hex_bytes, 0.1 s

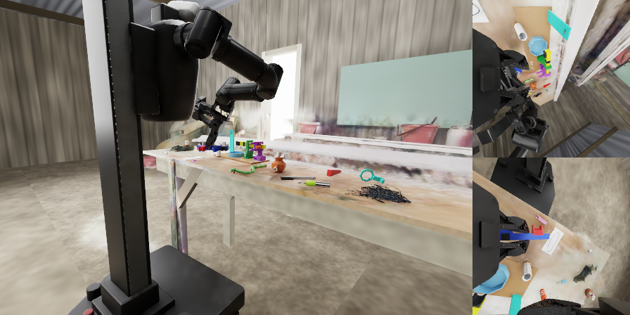R -150 178 1299, -38 88 29, 35 -16 92, 18. L -110 43 1371, 84 38 -38, 7 -79 -61, 45. Camera 258, 0 18 98, 100 0 0

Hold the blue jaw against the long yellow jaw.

8028067CE82F7F7716F5A80080080080080080080B
